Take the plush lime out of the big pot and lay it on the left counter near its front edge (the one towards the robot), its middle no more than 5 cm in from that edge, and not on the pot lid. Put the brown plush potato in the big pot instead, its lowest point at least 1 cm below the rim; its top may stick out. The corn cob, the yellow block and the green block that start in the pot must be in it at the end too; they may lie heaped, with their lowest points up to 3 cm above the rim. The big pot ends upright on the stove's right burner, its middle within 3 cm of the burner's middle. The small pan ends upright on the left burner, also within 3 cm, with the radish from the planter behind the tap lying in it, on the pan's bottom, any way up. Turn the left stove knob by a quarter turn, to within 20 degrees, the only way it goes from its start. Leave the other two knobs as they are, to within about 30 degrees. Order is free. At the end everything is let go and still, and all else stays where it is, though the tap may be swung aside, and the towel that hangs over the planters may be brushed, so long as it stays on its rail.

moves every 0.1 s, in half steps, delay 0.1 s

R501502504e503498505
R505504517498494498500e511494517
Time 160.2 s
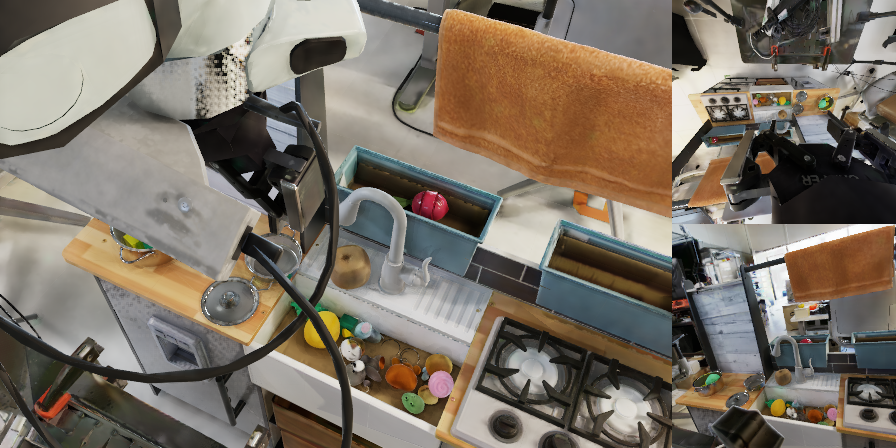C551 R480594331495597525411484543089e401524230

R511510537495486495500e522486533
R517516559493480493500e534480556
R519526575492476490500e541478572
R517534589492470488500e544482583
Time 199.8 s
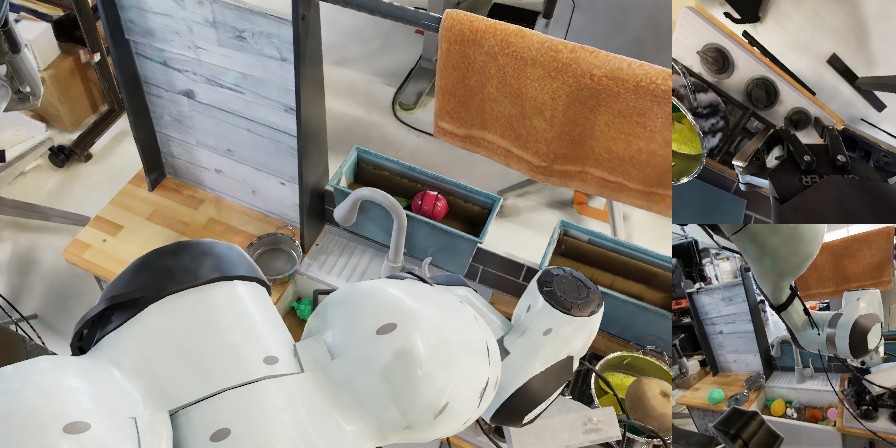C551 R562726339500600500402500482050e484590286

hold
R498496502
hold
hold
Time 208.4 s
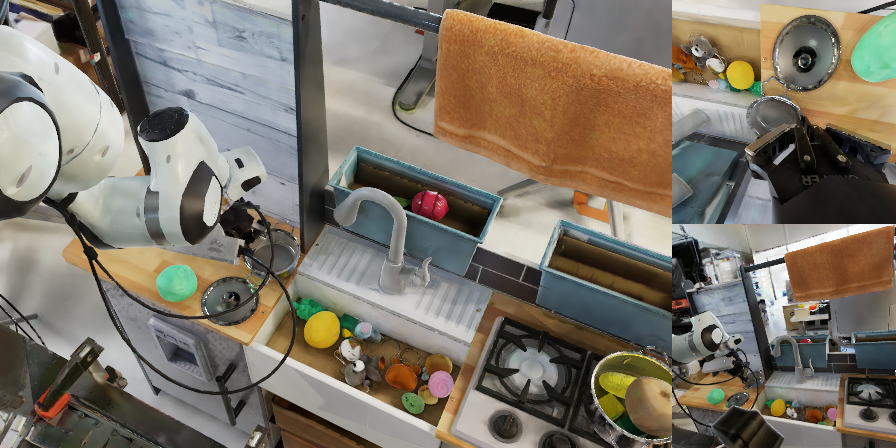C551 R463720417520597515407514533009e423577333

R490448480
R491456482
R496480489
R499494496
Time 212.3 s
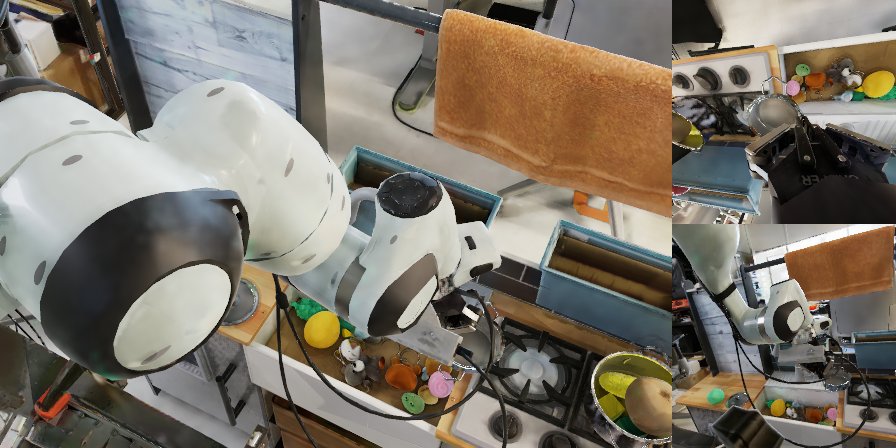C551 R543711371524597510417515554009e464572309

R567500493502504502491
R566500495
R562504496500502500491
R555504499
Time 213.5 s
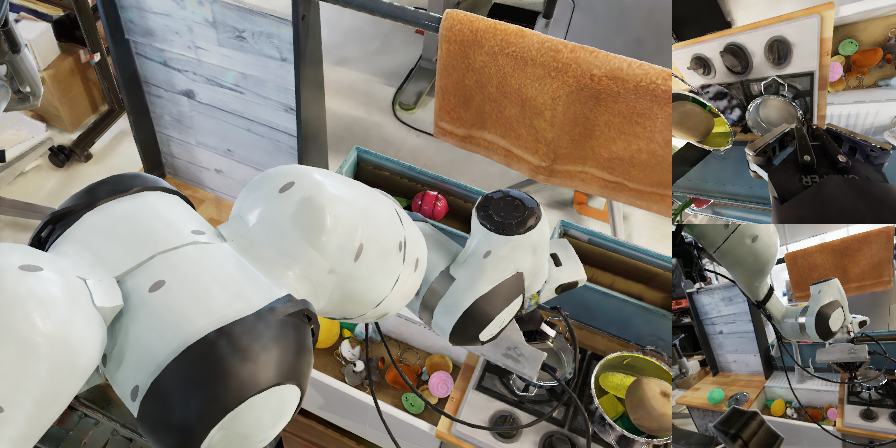C551 R568716367523597509419514557009e474590305

R502516502502500500517
R504516503500500500508
R504514503
R502508502
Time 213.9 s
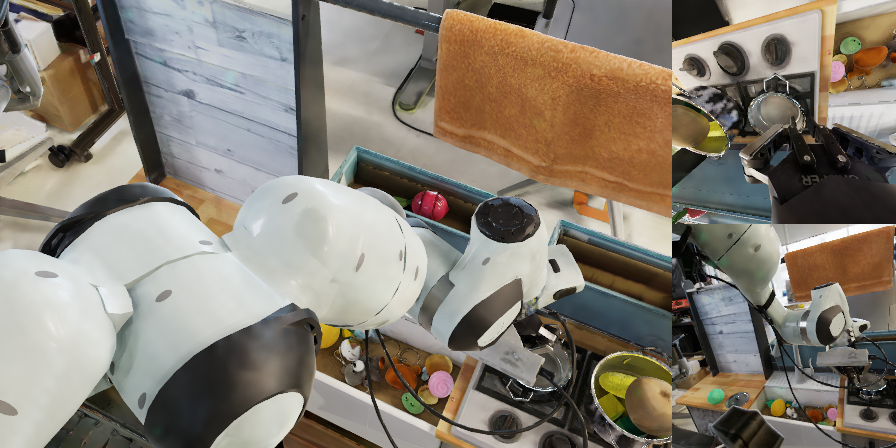C551 R568718368523597509419514557027e474593305

hold
hold
hold
R494478499
R491460496
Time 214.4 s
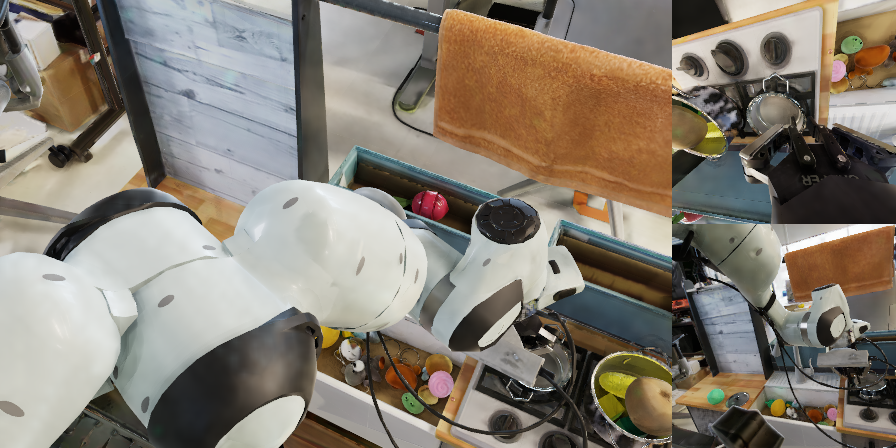C551 R569719368523597509419514557027e474592305

R475424503504498501500
R465408511508494500500
R453402529516490499540
R449408539520488500540
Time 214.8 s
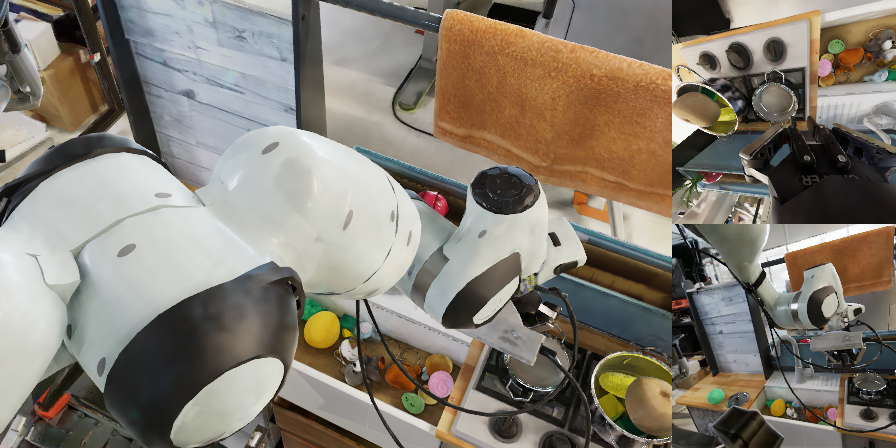C551 R564702370524596513418512556028e472578303

R453420539520486500539
R456422538518488500529
R459436541515490499519
R459450541512490500509
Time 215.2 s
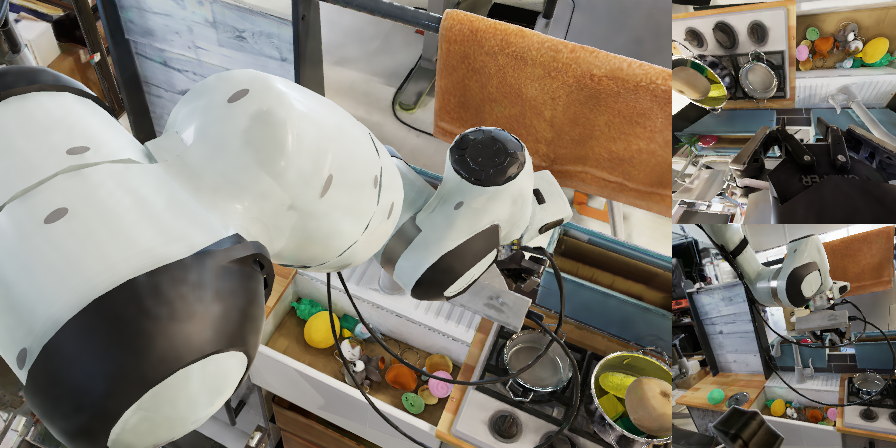C551 R555685379523593528413506550064e469563298

R462468547510494500500
R465472550510494500500
R462482556506496499500
R462488558
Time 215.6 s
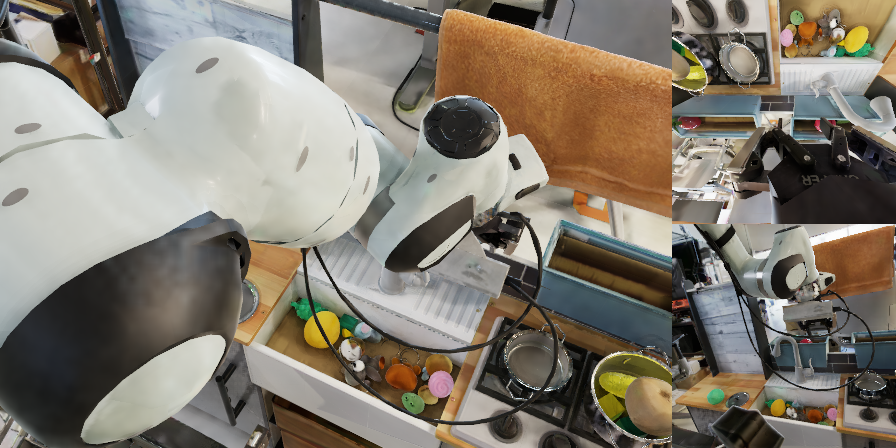C551 R547677389521591535411503546068e466559298

R466498558502500500500
R473504554
R485508534
R489504526
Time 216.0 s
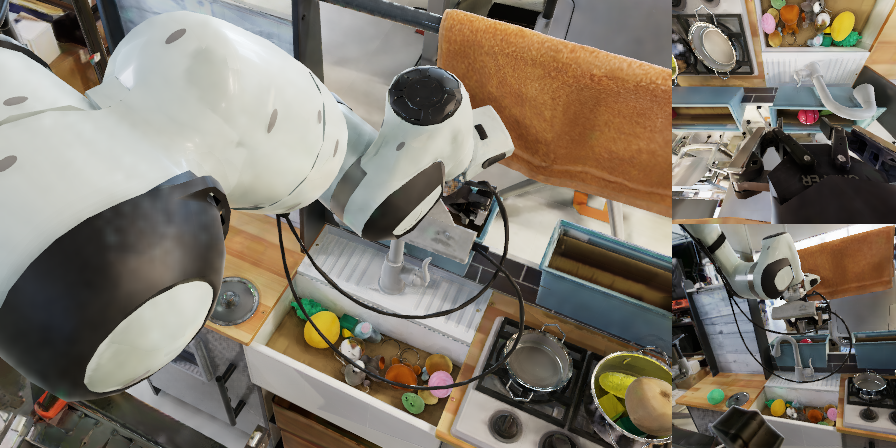C551 R540677402520591537411502545068e462560303

R487502526
R486504528
R491506523
R495504515
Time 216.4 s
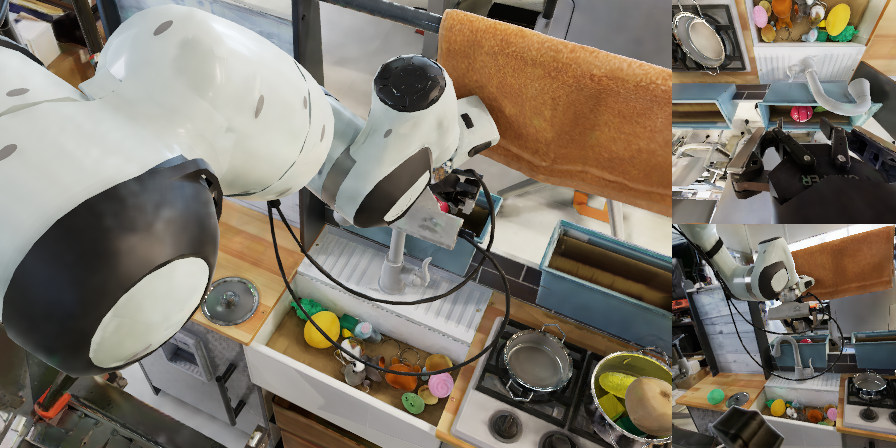C551 R537678407520591537411502545068e461562306

R495502513
R493502513
R493502513
R493502513
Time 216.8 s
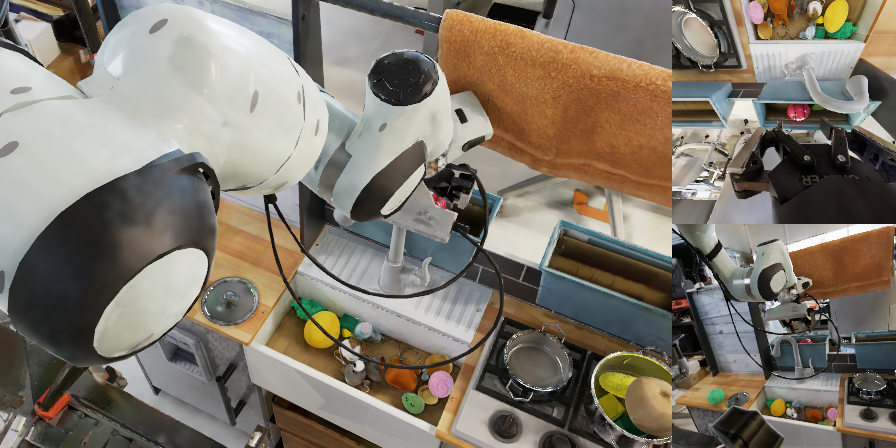C551 R536678409520591537411502545068e460563308

R496502511
R499502506
hold
hold
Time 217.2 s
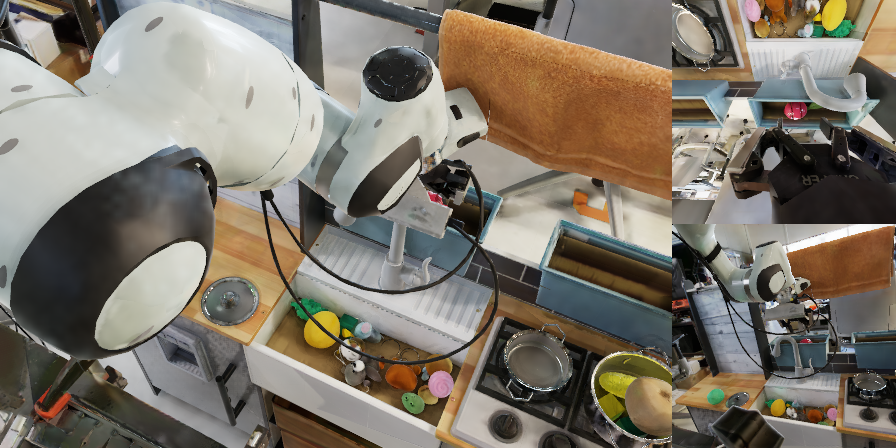C551 R535678410521591537411502545068e460564309

hold
hold
R506512511
R512524523
R519538535
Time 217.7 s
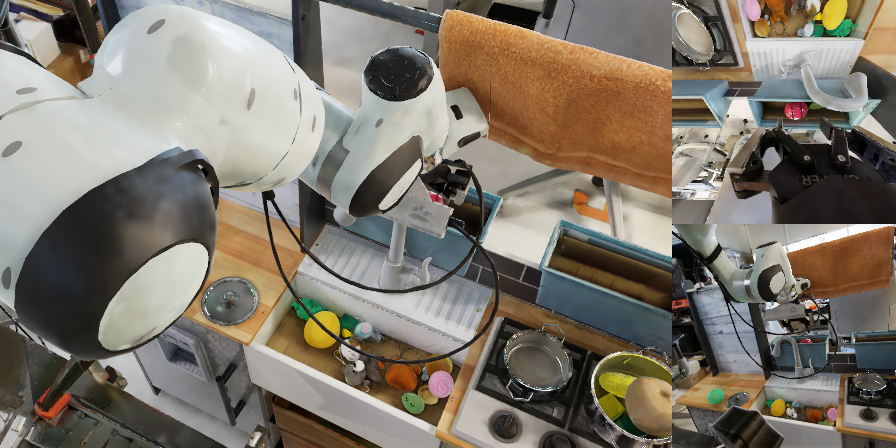C551 R536680412520591536411502545068e460567310

R523540537
R518538530498500500500
R514538523496500501500
R507536514493500505500
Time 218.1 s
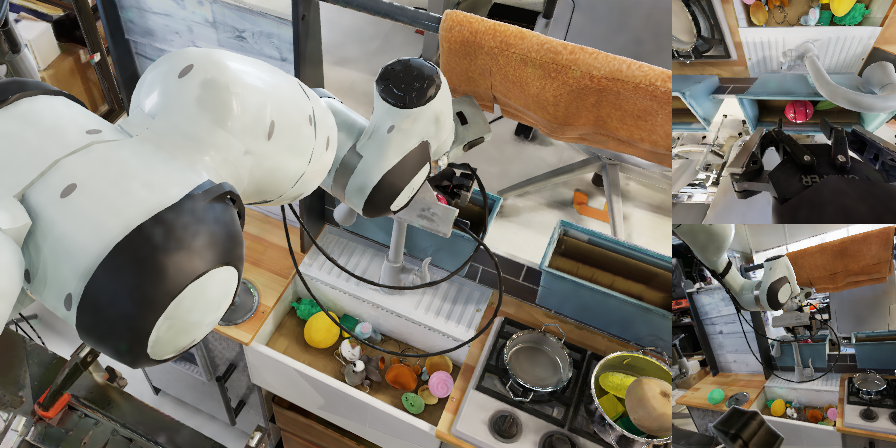C551 R539689418520591535411502545068e462579315

R506534509491500506500
R505528505491500504500
R503524505493500503500
R502518502496500501460
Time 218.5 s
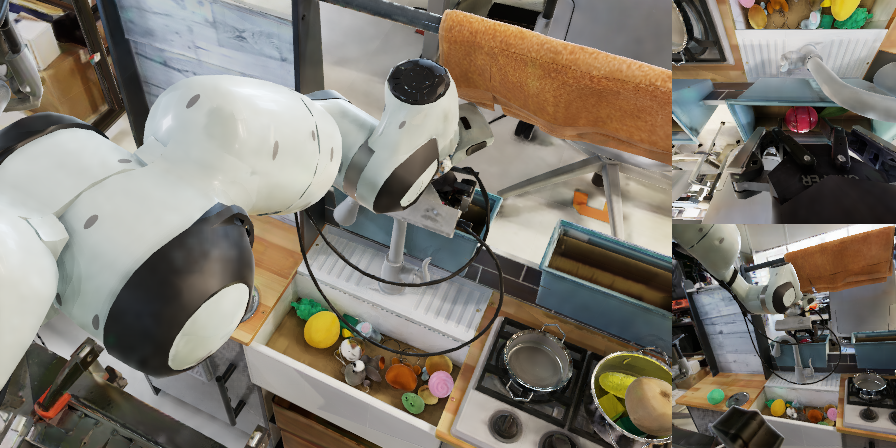C551 R539696420517594529411502545068e462587317

R504514501498500502460
R502506500498500502460
R500502502500500502460
R500502500500500500460
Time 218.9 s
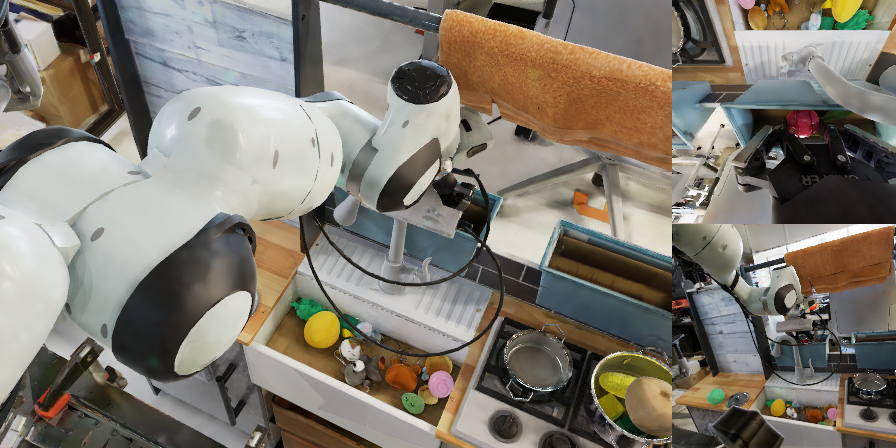C551 R540697420516595528411502545053e462590318

R500502500500500500460
R500492500504500499460
R500482500507500497490
R497462495511500494490
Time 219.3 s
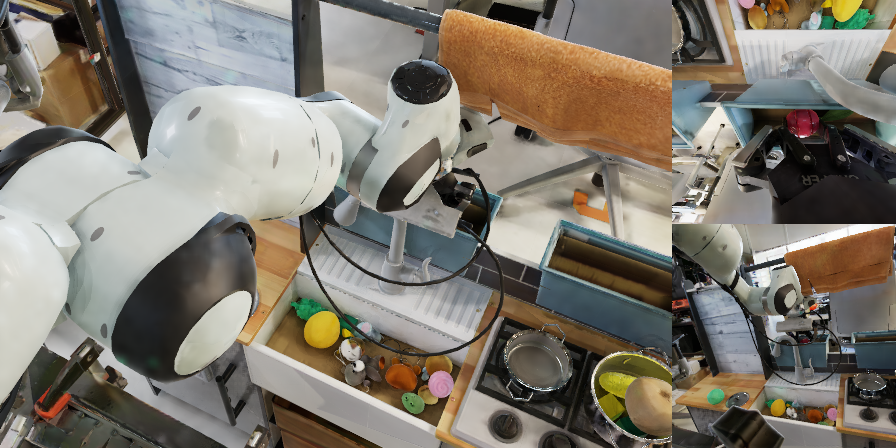C551 R540696420517594529411502545053e462588317

R493448493513500495490
R495442485511498496490
R499444477507498497490
R504452478
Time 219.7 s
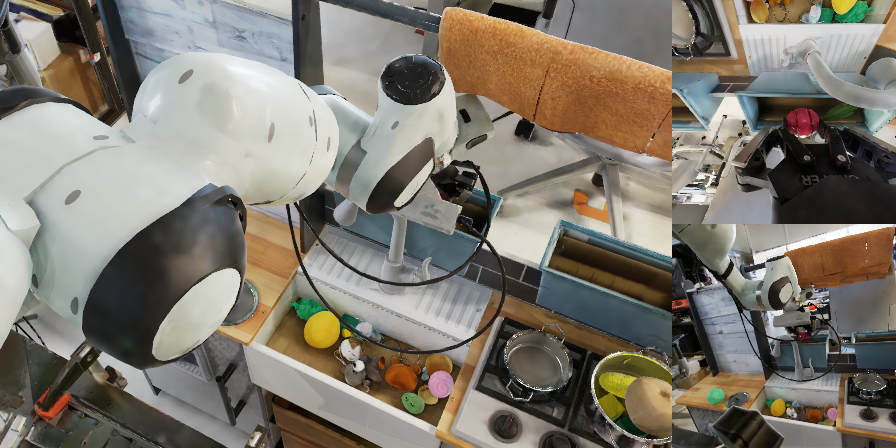C551 R541684417521591536411503545053e462576314

R500462482
R500484492
R499496496
hold
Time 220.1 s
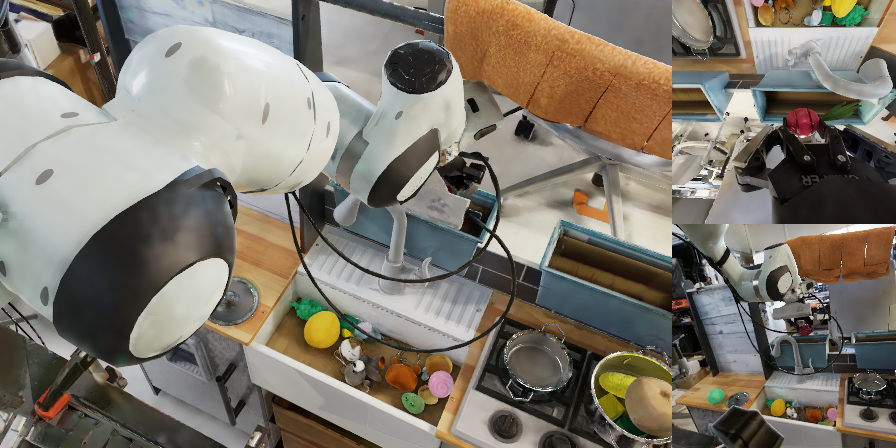C551 R541680415521591537411503545053e462571311

hold
hold
hold
hold
hold
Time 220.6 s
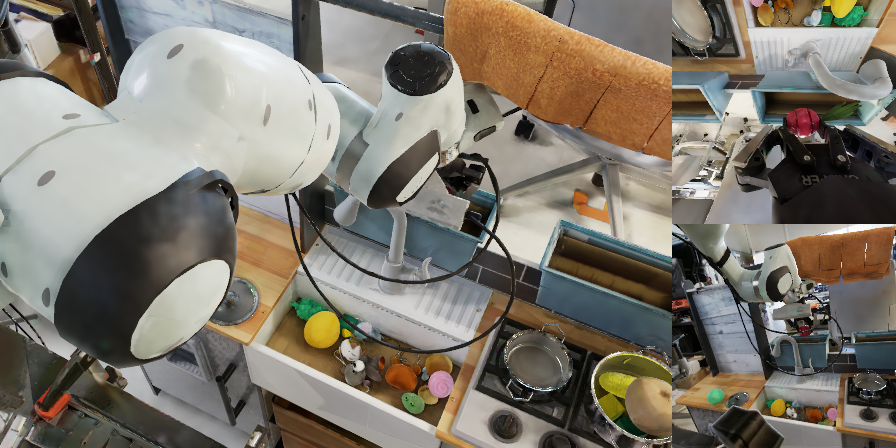C551 R541680415521591537411502545053e462571311

hold
R513498488
R526498475
R541496459
R544496454
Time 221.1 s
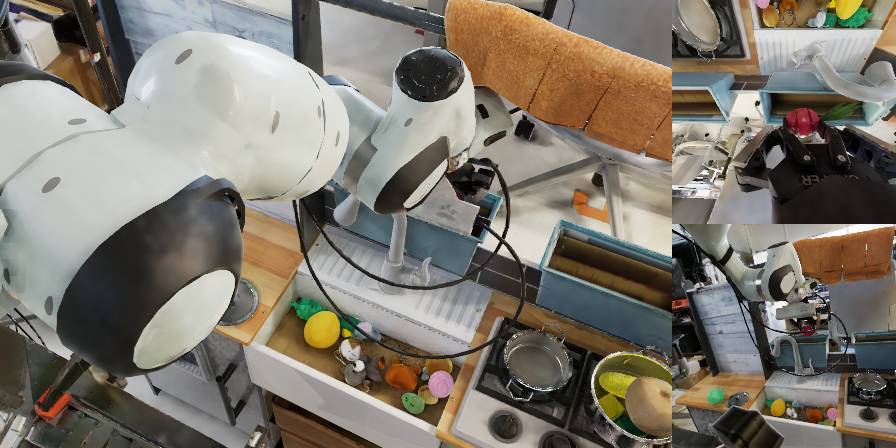C551 R545679411521590537411502545053e464571309

R544496454
R544498454
R542502453
R540506453498500502490
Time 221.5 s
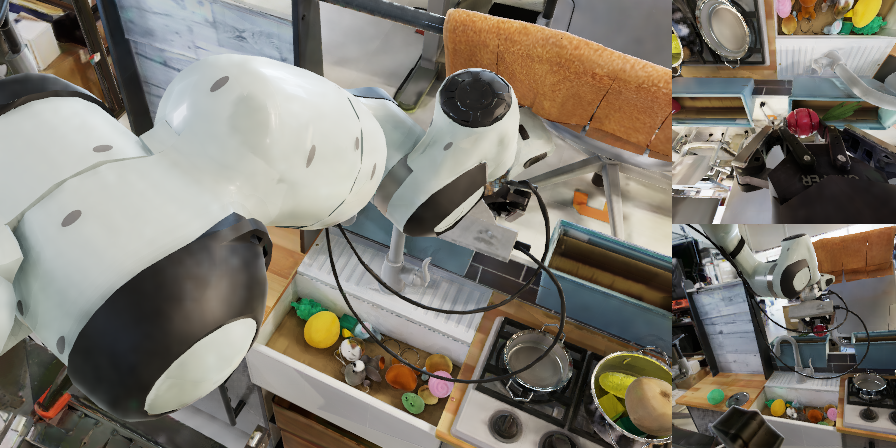C551 R555679401521590537411502545053e468570304

R535514450495502503490
R533520450
R529526449496502501490
R527530448494502501490
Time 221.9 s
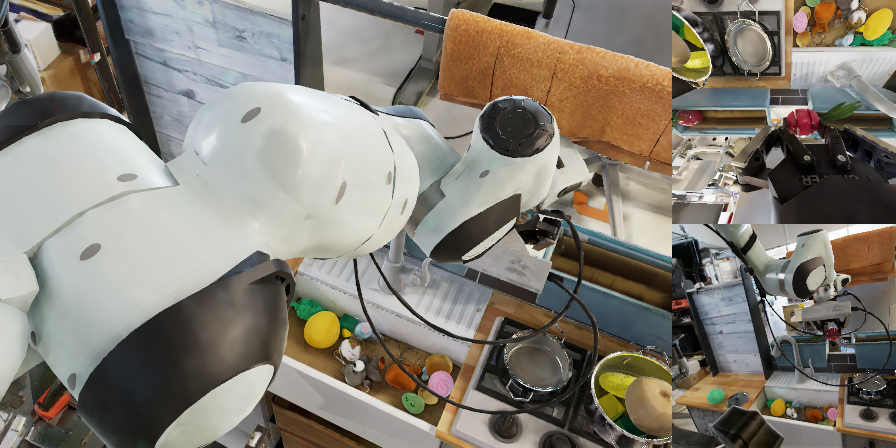C551 R562682390520592534411502546053e471571300

R521534449493502503490
R521534449493502503490
R521534445493502503490
R521534445493502503490
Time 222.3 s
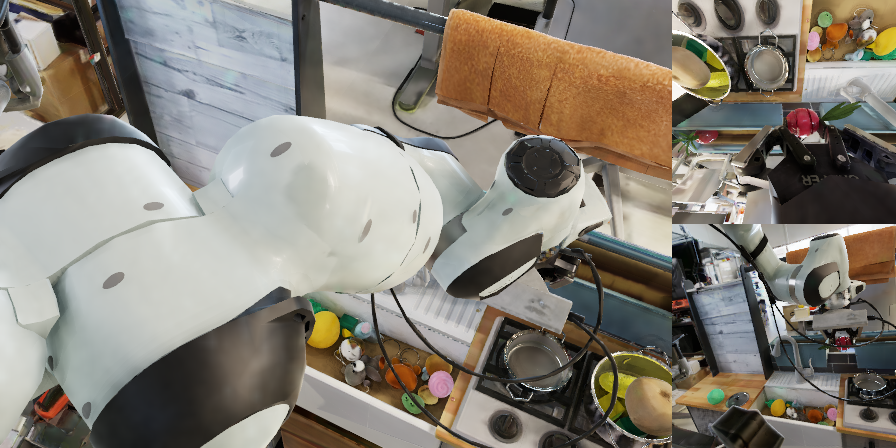C551 R568689377519594530412503548053e475573297

R519534447491502502490
R521536447492502500490
R523536449494502501490
R522538451493502503490
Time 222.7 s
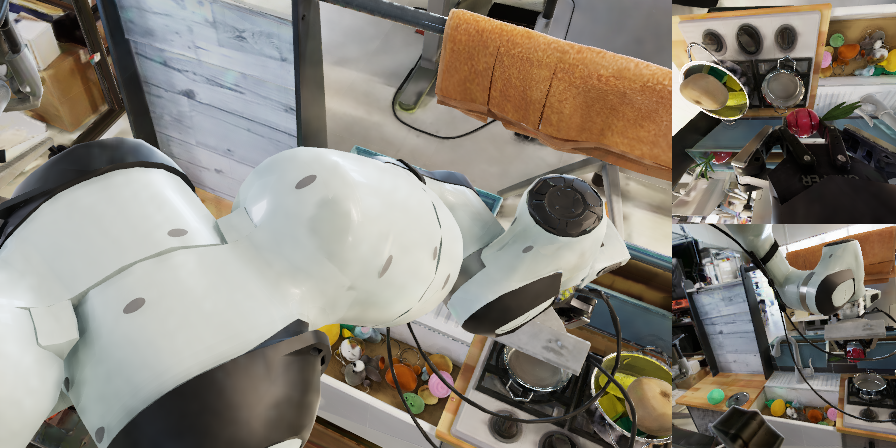C551 R571696367518595525413504549053e477576295

R524548460494502501490
R521552478
R511538494
R510528500
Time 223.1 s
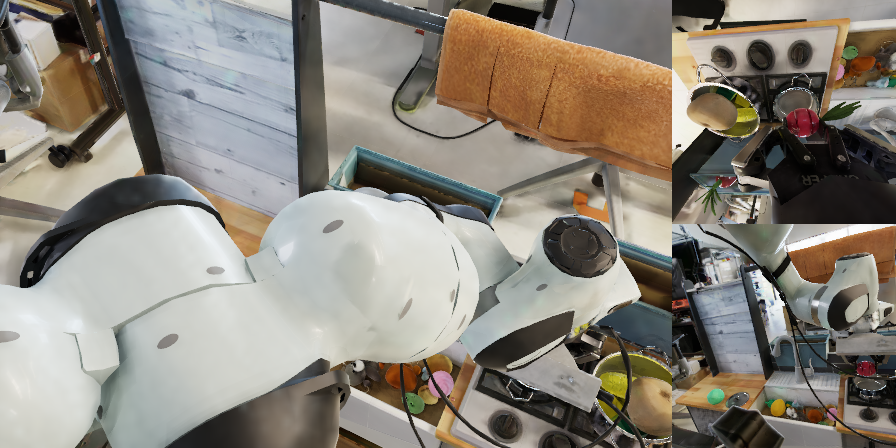C551 R575706360518596522413505549053e480583294

R510524502
R509530504498500502490
R507530504
R507516504
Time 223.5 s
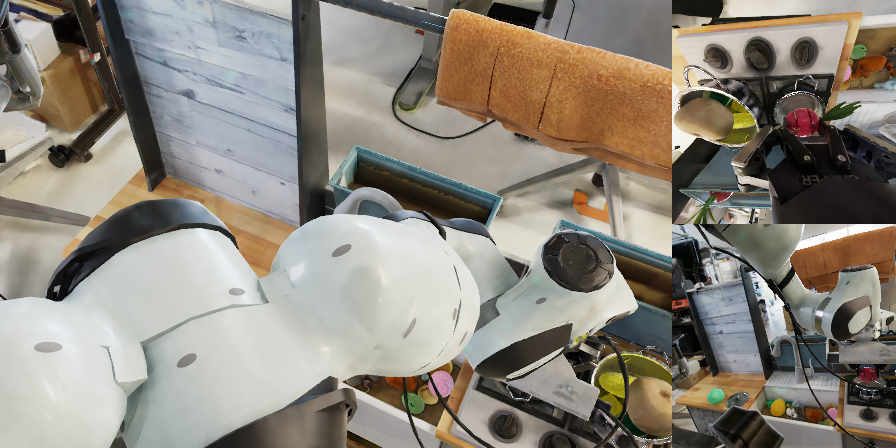C551 R576711360517596522413504549053e480588294

R505512503498500500514
R504514503498500500505
R504516503498500500505
R505516503
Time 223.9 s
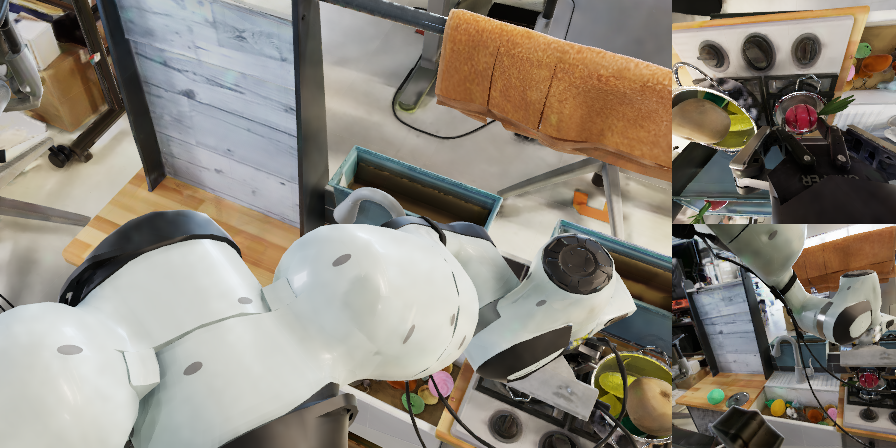C551 R576714361517596522413504549058e481591295

R506514501
R504508501
hold
hold
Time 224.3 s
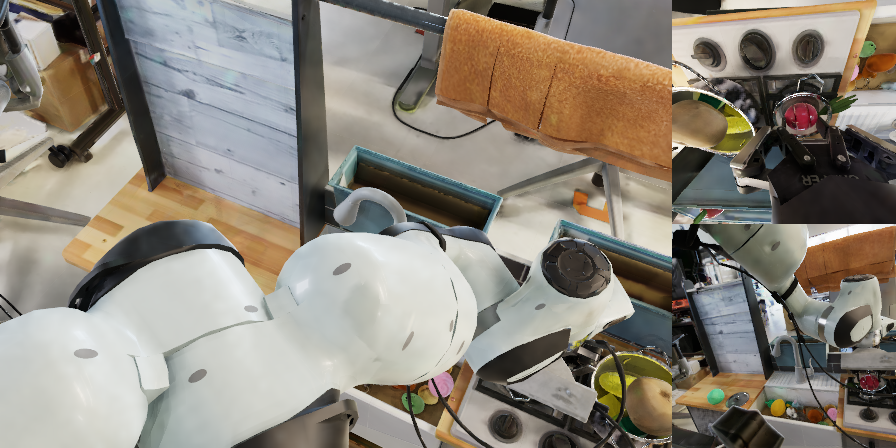C551 R577716361517596522413505549057e481594295

hold
R498490498
R495478495
R490452488
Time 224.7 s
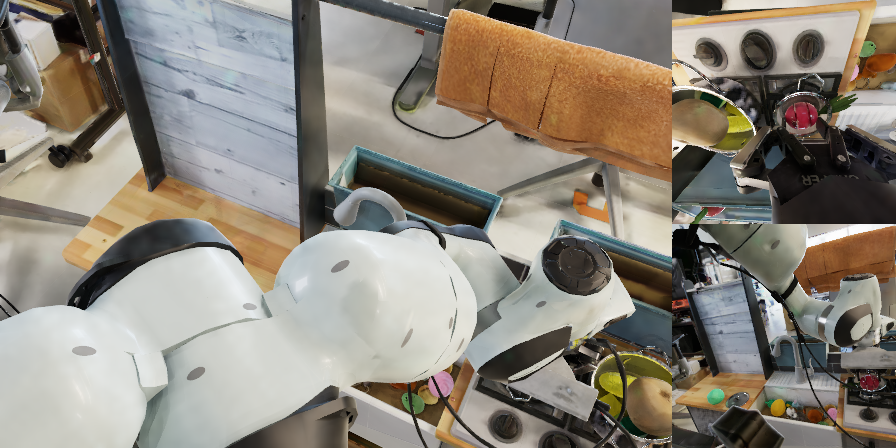C551 R577714361518596521413505549057e480592295

R486434481
R481426474500502500532
R478428469502500500532
R479440473502500500528
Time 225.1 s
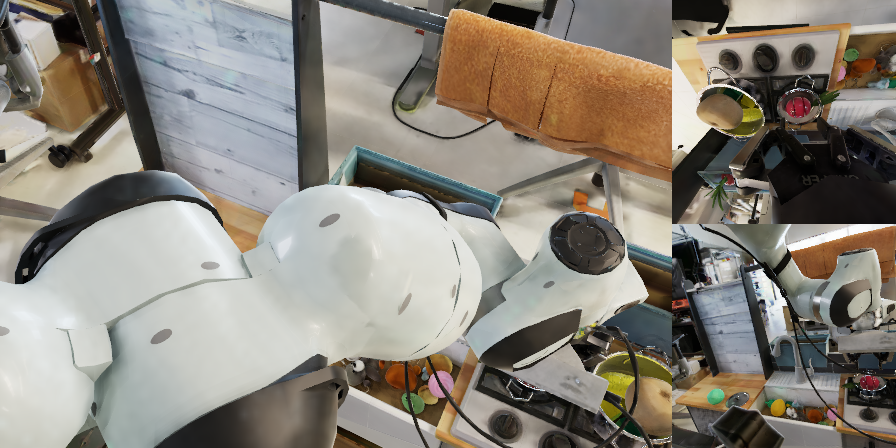C551 R574699357518596521413505550070e478577292

R482450476502500500519
R487466483500500500509
R488474489
R495488495
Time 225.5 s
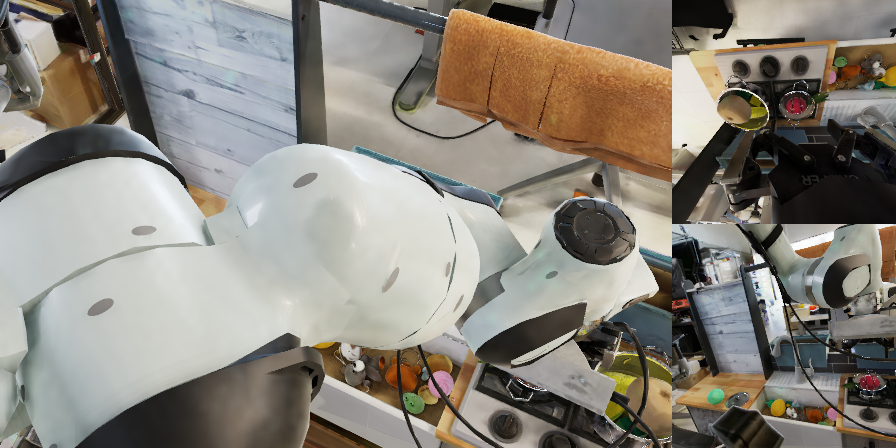C551 R572690353518596521414505550089e476567290

R498496498
hold
hold
hold
hold
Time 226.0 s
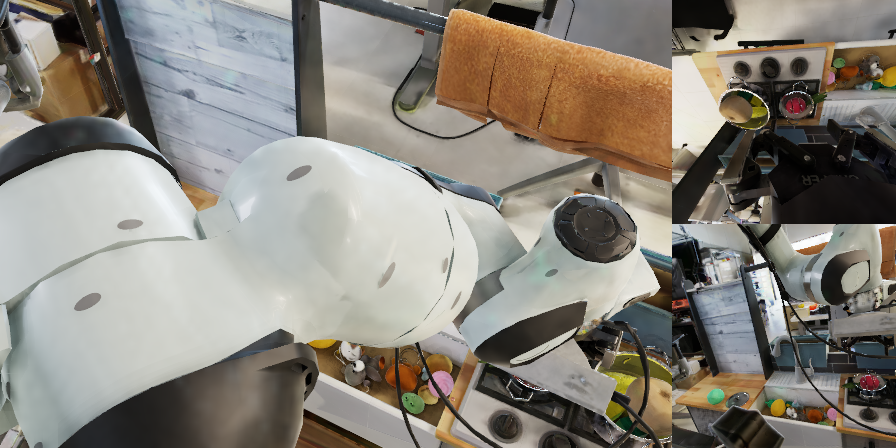C551 R572690352518596521414505550089e475566289

hold
hold
hold
hold
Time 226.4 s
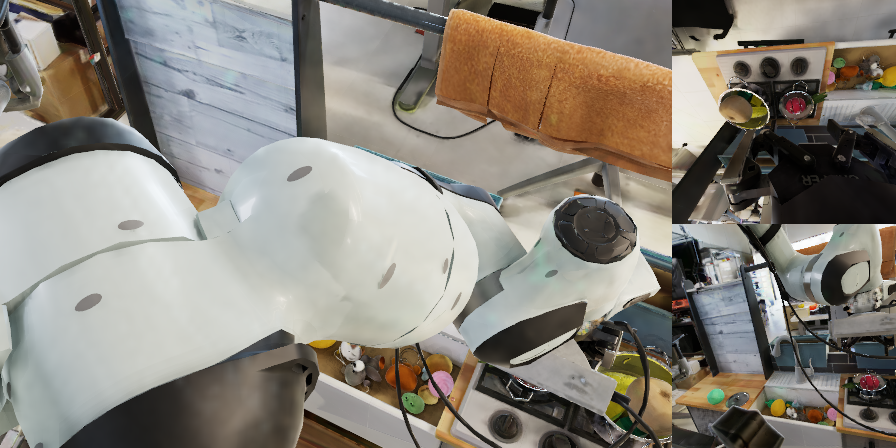C551 R572690352518596521414505550089e475566289

hold
hold
hold
hold
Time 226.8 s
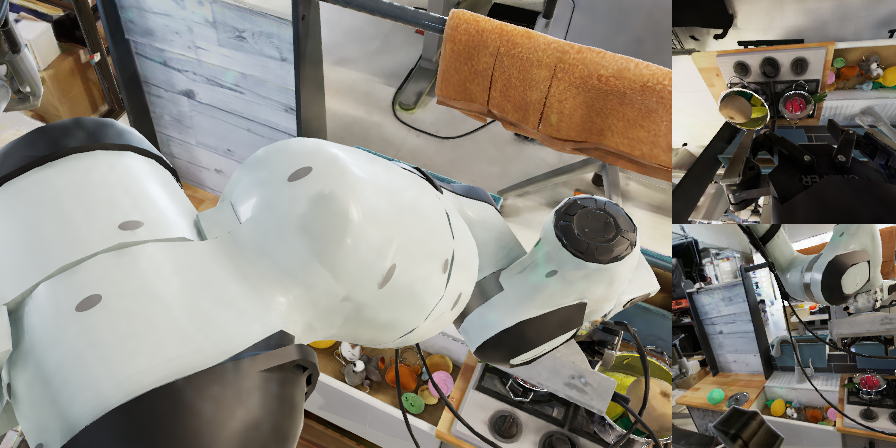C551 R572690352518596521414505550089e475566289

hold
hold
hold
hold
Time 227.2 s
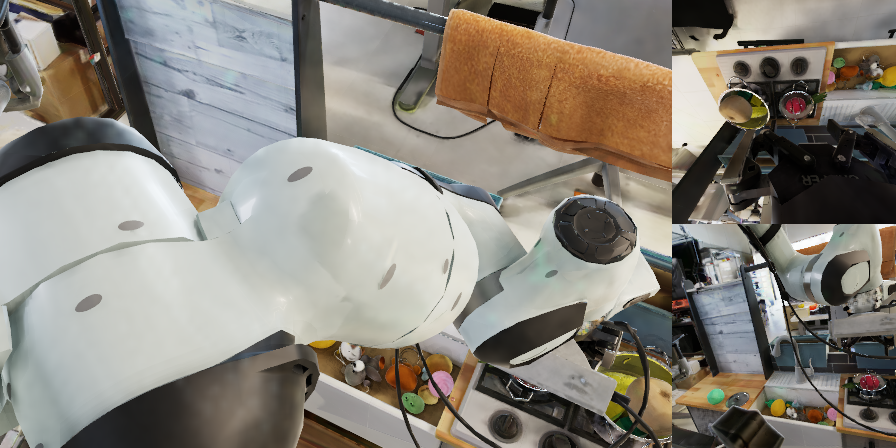C551 R572690352518596521414505550089e475566289

done
